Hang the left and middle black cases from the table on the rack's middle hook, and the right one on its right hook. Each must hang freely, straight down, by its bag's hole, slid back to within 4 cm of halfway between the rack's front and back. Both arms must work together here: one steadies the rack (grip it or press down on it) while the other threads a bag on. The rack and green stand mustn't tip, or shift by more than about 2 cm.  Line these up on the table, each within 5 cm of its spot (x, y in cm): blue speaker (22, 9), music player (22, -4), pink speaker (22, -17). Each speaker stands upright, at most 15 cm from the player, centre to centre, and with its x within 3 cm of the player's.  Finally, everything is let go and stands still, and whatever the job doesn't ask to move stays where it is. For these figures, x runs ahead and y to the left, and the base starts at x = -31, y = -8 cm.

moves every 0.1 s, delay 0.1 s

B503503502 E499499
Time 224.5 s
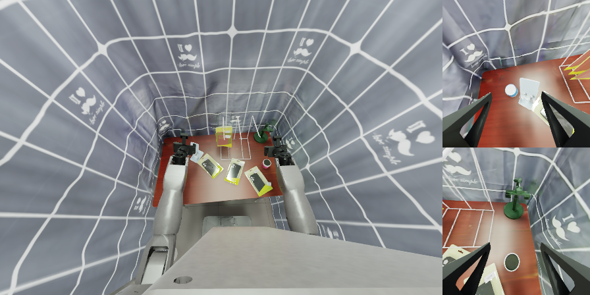C560 R593689360510565576599486498089e581653211 L445682363492560580599517498090e452653212 E500560

R501500501 L502502498 B507507501
R501499501 L502503497 B510510501
R501499501 L501503498 B513513500
R502500501 L501502498 B514514500
R502500501 L501502498 B514514500
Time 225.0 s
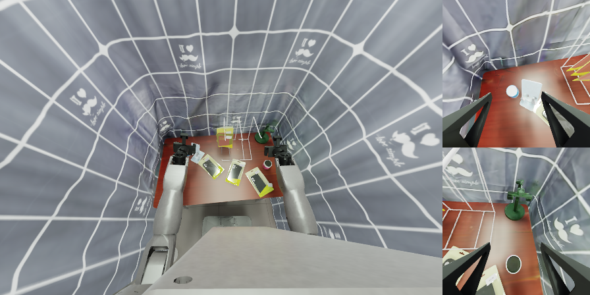C560 R589688359509564576599486500089e580652209 L441681360491560579599517499090e450651208 E500560

L501501498 B514514500
L500501499 B514514500
B514514500
B514514500
B514514500
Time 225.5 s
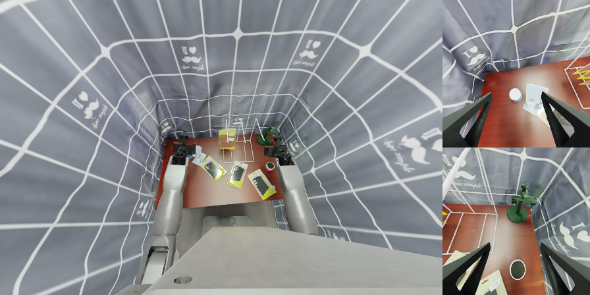C559 R587686361511564576599486498089e575650211 L439679365492560580599517497090e445649213 E500560

B514514500
B514514500
B514514500
B514514500
B510510500
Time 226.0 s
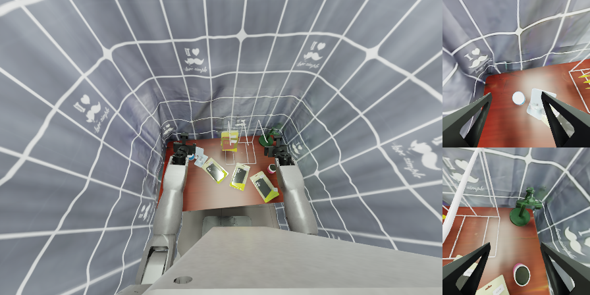C560 R586687361509564576599486500089e578651211 L438681361490560579599517499090e448651209 E500560

B507507500
B504504500
hold
hold
hold
